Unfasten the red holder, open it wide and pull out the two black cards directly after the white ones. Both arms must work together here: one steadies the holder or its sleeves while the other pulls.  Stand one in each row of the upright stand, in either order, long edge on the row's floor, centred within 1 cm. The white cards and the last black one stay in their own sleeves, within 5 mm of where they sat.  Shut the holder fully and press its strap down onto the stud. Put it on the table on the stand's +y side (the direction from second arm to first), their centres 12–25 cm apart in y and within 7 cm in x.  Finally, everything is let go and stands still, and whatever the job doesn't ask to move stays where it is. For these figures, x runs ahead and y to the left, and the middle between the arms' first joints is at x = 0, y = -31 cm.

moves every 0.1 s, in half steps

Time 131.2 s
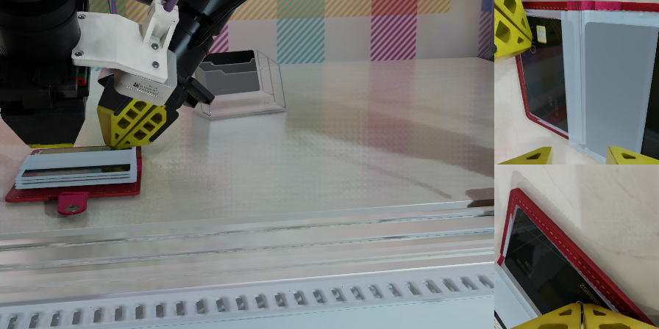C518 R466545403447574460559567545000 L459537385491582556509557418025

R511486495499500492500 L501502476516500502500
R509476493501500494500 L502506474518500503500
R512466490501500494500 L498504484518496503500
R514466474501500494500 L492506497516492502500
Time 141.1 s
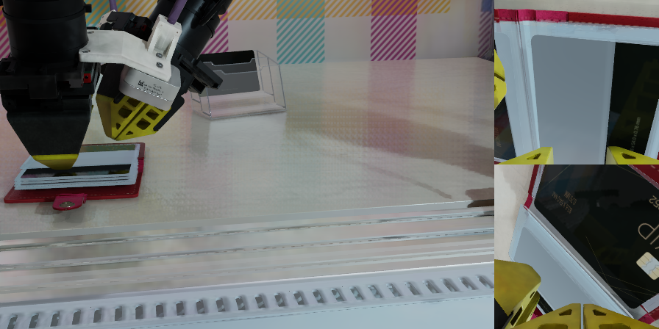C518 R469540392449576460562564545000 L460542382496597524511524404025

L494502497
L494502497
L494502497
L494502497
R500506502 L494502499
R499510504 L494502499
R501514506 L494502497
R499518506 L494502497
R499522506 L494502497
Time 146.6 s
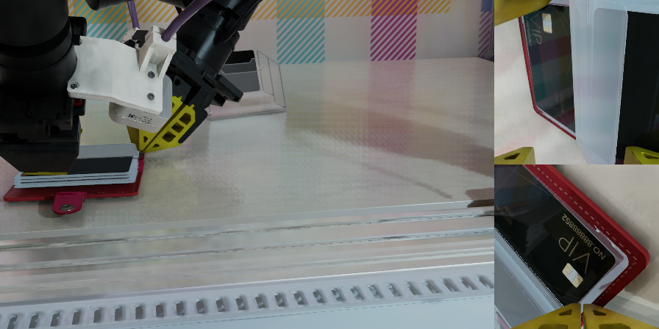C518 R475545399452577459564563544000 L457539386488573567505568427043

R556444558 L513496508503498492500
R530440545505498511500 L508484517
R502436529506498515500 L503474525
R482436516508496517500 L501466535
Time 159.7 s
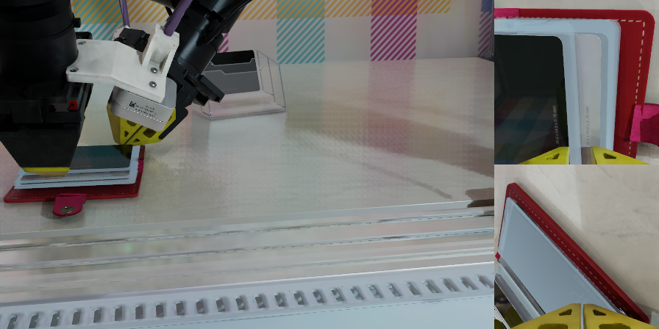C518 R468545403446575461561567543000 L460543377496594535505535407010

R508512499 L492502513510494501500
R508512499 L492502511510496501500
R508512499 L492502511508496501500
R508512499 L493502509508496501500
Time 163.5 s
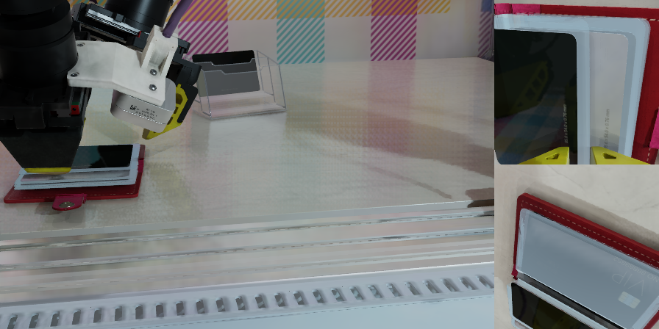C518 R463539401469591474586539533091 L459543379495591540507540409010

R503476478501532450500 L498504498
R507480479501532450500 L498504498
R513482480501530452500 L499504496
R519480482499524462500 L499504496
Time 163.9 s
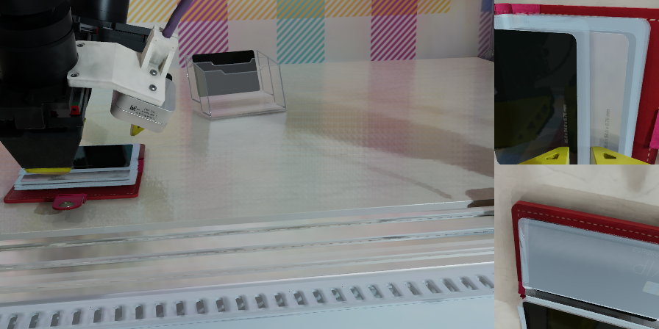C518 R460540398485597479596519522091 L459543379495591540507540409010

R521476483499524464500 L498504498
R519474480499524462500 L498504498
R513472482501522466500 L498504498
R519478480498514473500 L498504498
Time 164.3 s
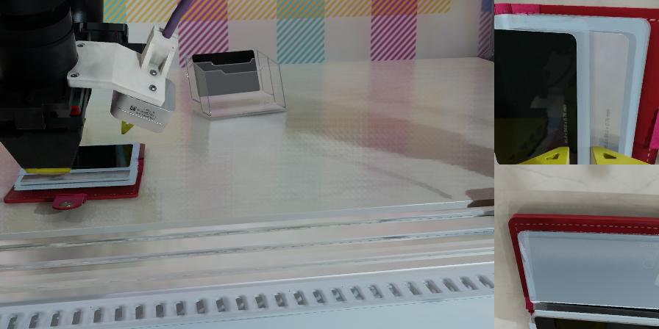C518 R458540398495598482599507513091 L459543379495591540507541409010

R533480480495510479500 L498504498
R530476488496506485500 L498504498
R521472493497504492500 L499504496
R517472494497504494500 L499504496
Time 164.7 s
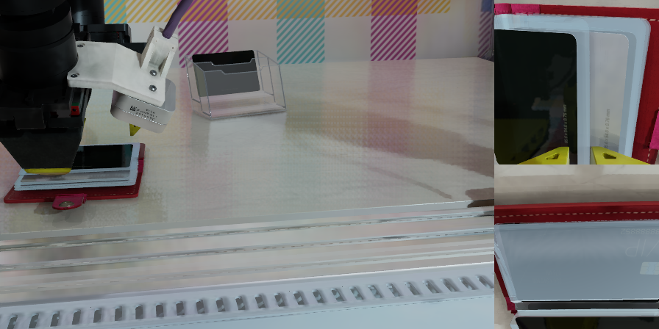C518 R460541396502598482599500510091 L459543379495591540507541409010

R513472494 L498502498
R511472493
R511476495
R509484495
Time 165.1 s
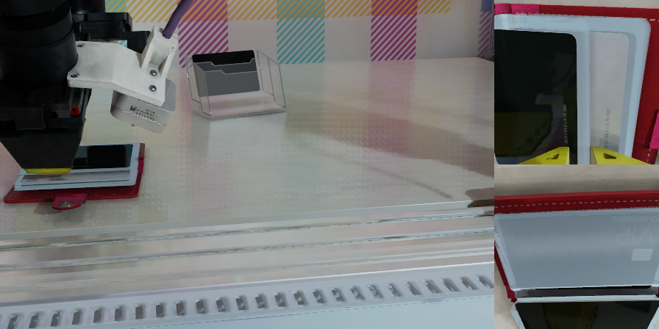C518 R461539396503598481600499509091 L459543379495591540507541409010

R509490495
R503492496
R498494498
R496494499
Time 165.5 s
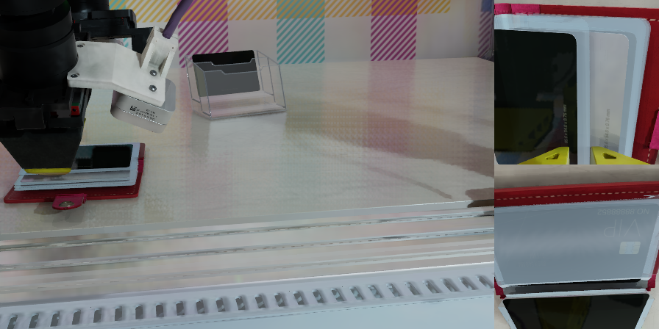C518 R463538395505598480600497509091 L459543379495591540507541409010

R496494499
R496494499
R496494499
R496494501
R496494501
R496494501
R496494501
R496496501
R498496502
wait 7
R498504502
R498512502502500502500
R497518504
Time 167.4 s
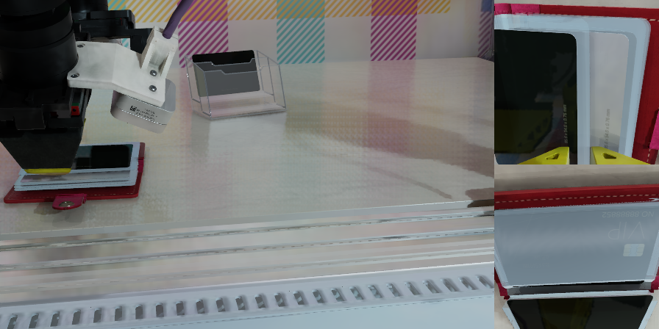C518 R462539396504598481600497509091 L459543379495591540507540409010

R499522504504500501500
R497516506
R497512504
R497510504
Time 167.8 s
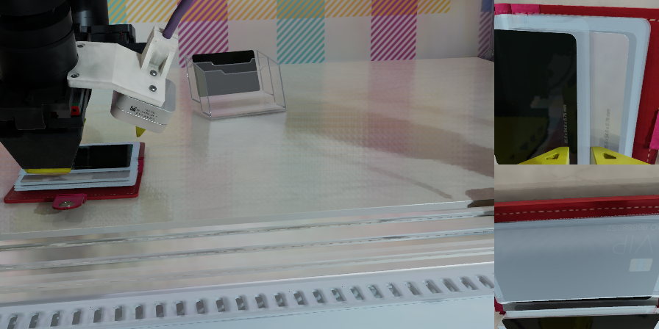C518 R462542396504598481600498509091 L459543379495591540507540409010

R500512502
R502514502
R502510502
R502504502
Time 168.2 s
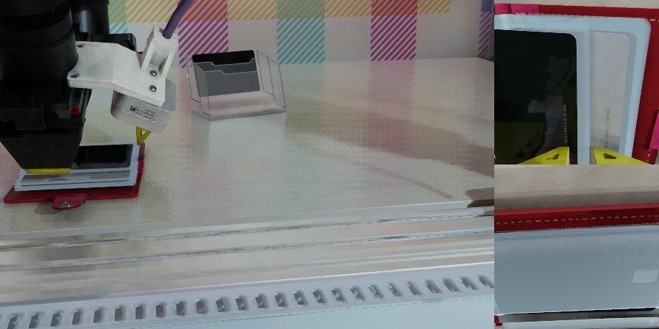C518 R462543396504598481600498509091 L459543379495591540507540409010

hold
hold
hold
hold
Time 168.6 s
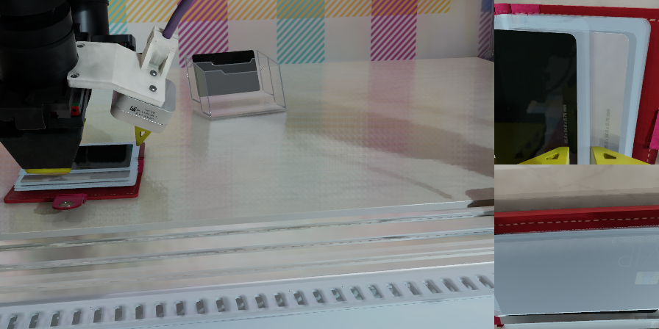C518 R462544396503598481600498509091 L459543379495591540507540409010

hold
hold
hold
hold
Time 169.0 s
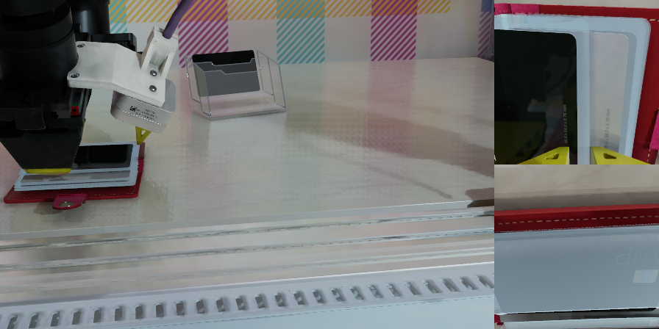C518 R462543396503598481600498509091 L459543379495591540507540409010

hold
hold
hold
R500500498
R501502496
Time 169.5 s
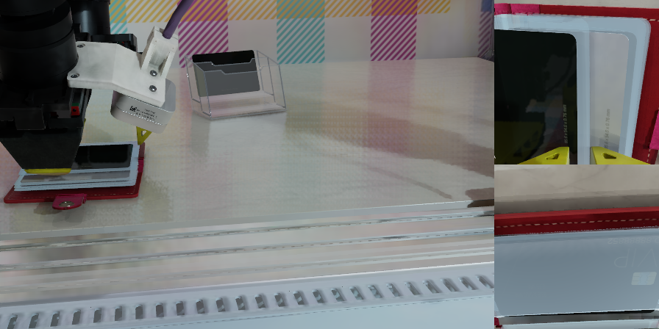C518 R462543396504598482600498509091 L459543379495591540507540409010

R501502492
R499500490
R498500488
R496498487
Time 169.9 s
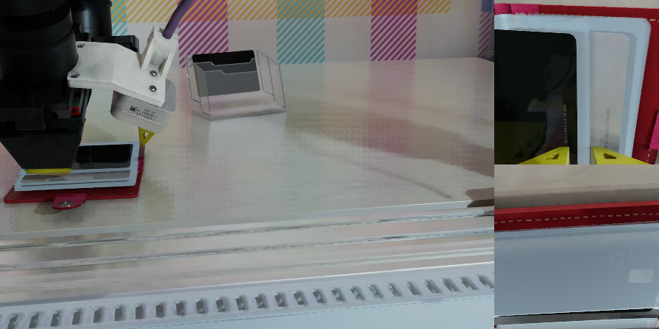C518 R463544395504598482600497508091 L459543379495591540507540409010

R496500485
R496500485
R497500490
R497500494
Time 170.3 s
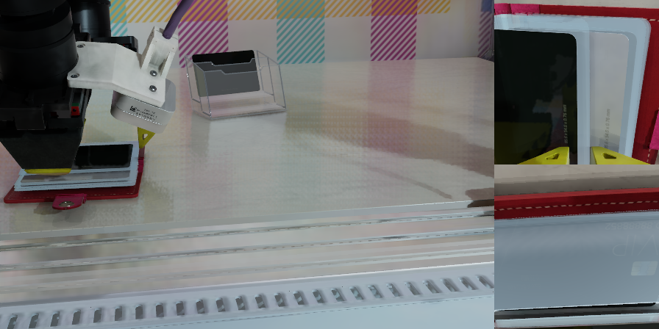C518 R463544394504598482600498508091 L459543379495591540507540409010

R497500492500500502495
R497500492498500502495
R497500492498500502494
R497500492498498500494
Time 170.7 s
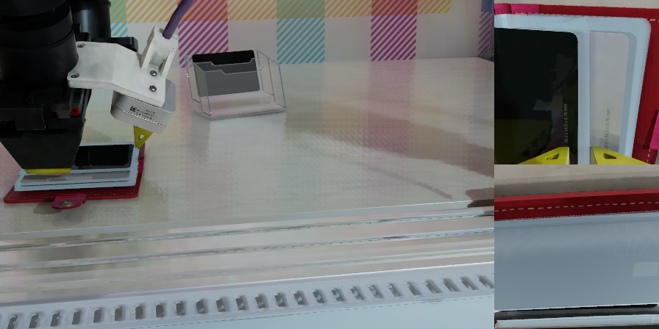C518 R462544394503599483600498508085 L459543379495591540507540409010

R499500492498498500494
R499500494498498500494
R499500494498498500495
R499500494498498500495
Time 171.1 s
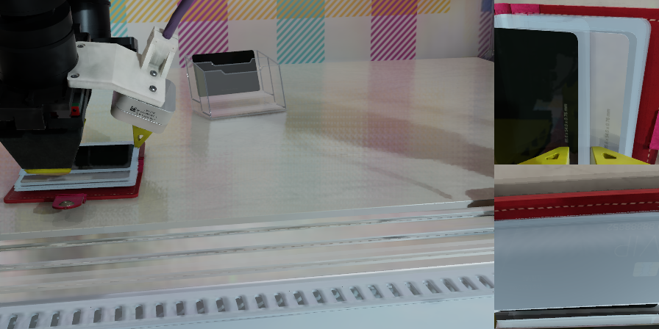C518 R462544394503599483600498508084 L459543379495591540507540409010

R499500496498498500507
R499500496
R499500496
R499500496
R499500496
R501500496
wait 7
L501504496
L501508496
L501510496
L499512496
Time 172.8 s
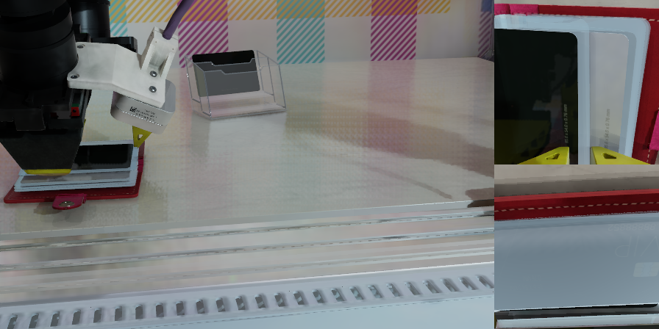C518 R462544394503599484600498508084 L459544379495591540507541409010

R499500504 L497512495
R499500508 L497512494
R498500516 L497510494
R497500522 L499510492
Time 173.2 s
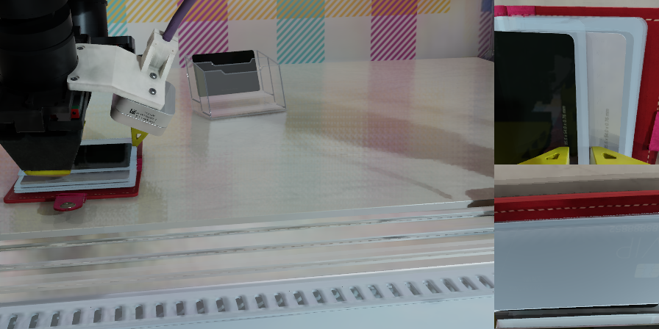C518 R462544394504598483599498511084 L459544379495591541506541409010

R498498530502504500500 L499510492
R499498538504506501500 L499512490
R498498546508508503500 L499512490
R496498554510508503500 L500512488494500499500
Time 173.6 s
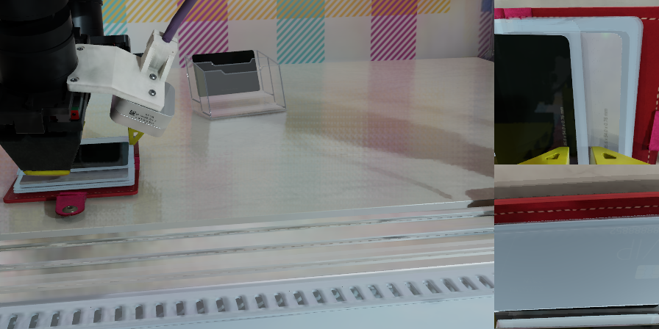C518 R461544395505598483599497513084 L459544379494590542507542410010

R497496566514508504500 L500512488492500499500
R497496576518510503500 L502512488492500499500
R498494585524510503500 L502510488492500497500
R501494593530512504500 L504510486492500497500
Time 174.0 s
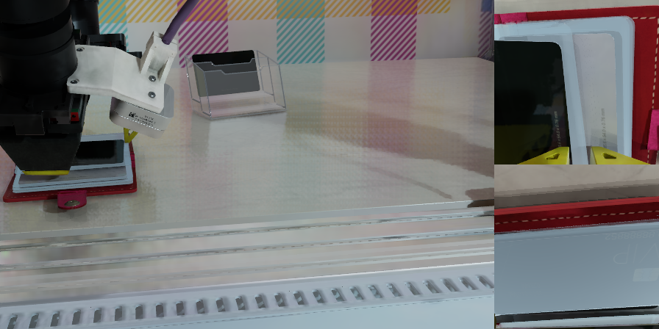C518 R460543396504598483599498515084 L459544380493590544507544411010

R502490597536512505500 L506510485491502495500
R501486605542512504500 L506510485491502495500
R502486603542512504500 L506502485491502495500
R502486601540512506500 L506494487488502496500
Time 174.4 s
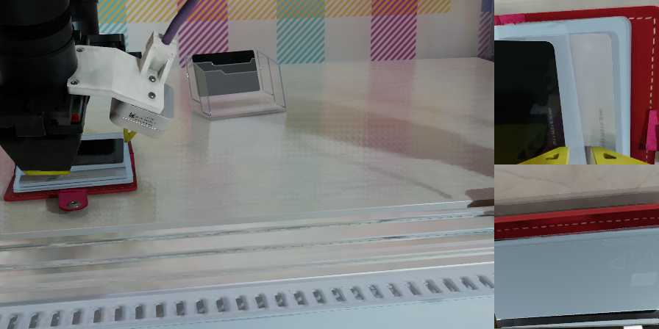C518 R459543397504599485599498515084 L459544380493589545507545411010

R505484596536512505500 L507484481499502496500
R505486596536512505500 L507472479506502497500
R505486594536514505500 L507472479506502497500
R504484589534512505500 L504466486517498496500
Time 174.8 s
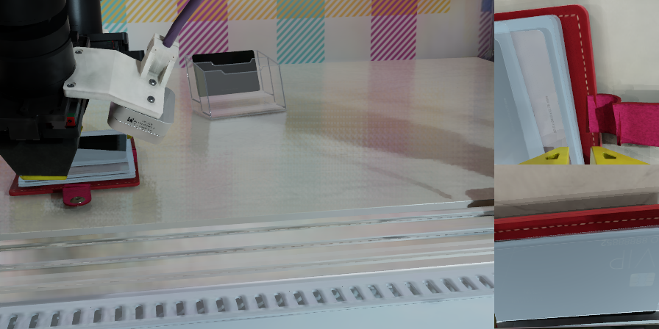C518 R460543402503599490599498513084 L459544376494589544504545411010

R504488571528510504500 L503462494527494498500
R500494540520506501500 L503460496533496499500
R498502514512502498500 L502460500535494497500
R498504502506500497500 L501458504535492495500
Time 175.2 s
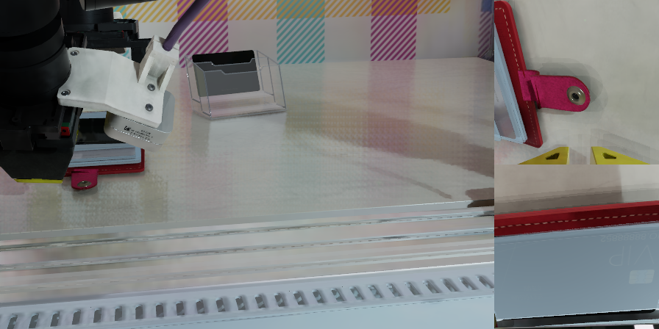C518 R461541410501600499600499508084 L460542373493584554501554416010

R498504500 L501456504535492495500
R498504498 L503458506533490495500
R498504498 L501464510525490495500
R498504498 L498470514517492496500
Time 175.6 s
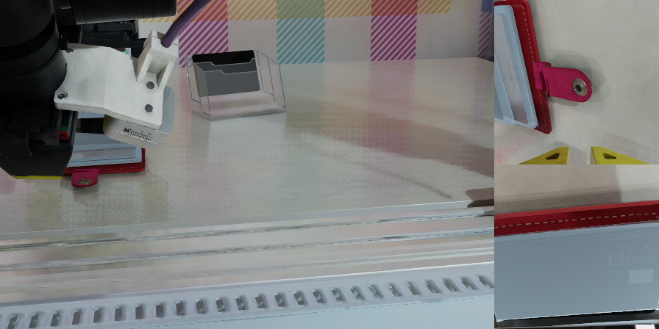C518 R461541411502600501600498508084 L460540372493578562502563422010

R498504498 L500472514513494496500
R498504498 L502474512511496495500
R500506498 L503474510509496495500
R501508494 L505476509507498495500
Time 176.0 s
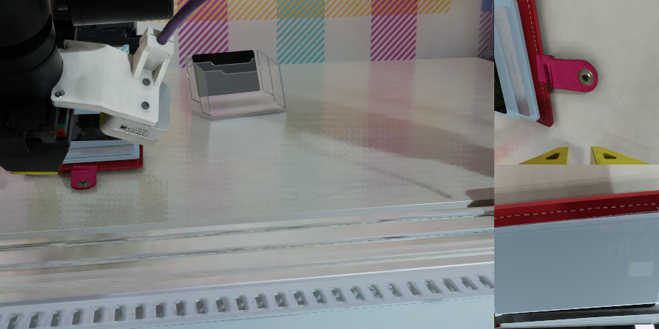C518 R460540411501600503600499508084 L459539373491576565503565424010

R503510492 L509480505505498495500
R503510492 L512484504503500494500
R503512492 L514490504
R503512492 L510494501
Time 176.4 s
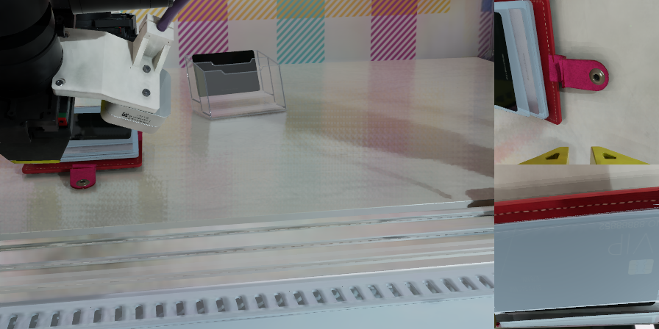C518 R460540411501600503600499508084 L459537374492575566505566425010

R503512492 L508496501
R505510493 L506498501
R503506494 L504500501
R503506494
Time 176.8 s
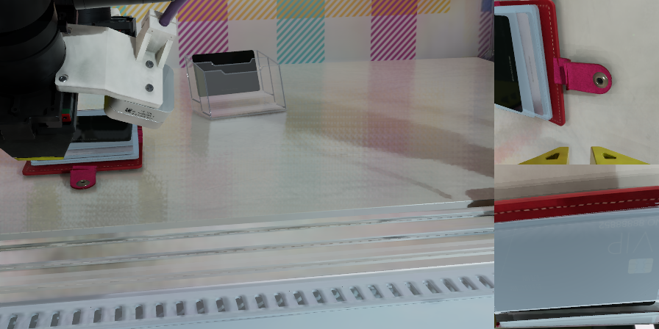C518 R460541411501600502600499508084 L460537374492575566505566425010

R505506495
R505504497
R505504497
R505504497
R504502499
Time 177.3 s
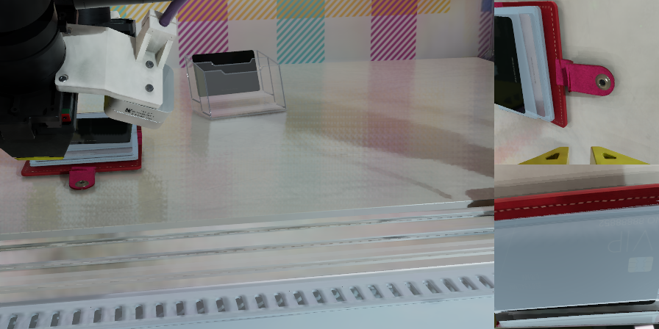C518 R460541411501600501600499508084 L460537374492575566505566425010

R504502499
L502502498502466470515
L502502498507432438515
L502502498508404414508
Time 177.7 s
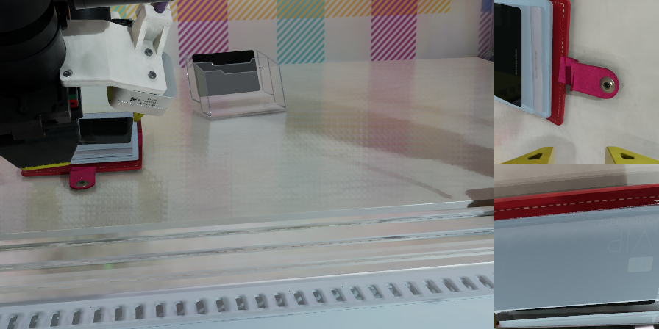C518 R460541410501600501600499508084 L460537374492575566525566429024

L502502500510388400500
R502502500 L502502500511382394519
R500502498496500499500 L502502500511378391519
R498502498494500501500 L502500500512376387510
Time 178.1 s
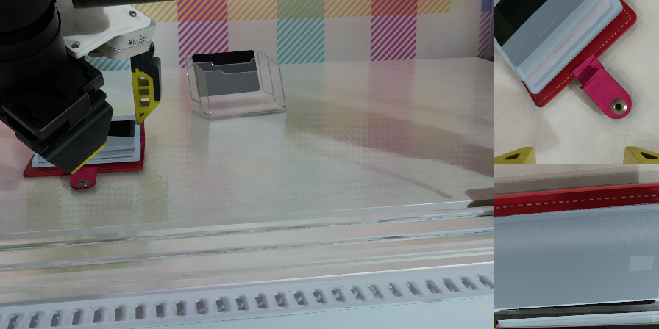C518 R461542410502600500600498508084 L461537374492575566582542462042

R498504498492500501500 L502500500512374387500
R496504499492500501500 L508506515518404416500
R496502501494500503500 L512510528522434446500
R496500501494500503500 L515514538524458473500
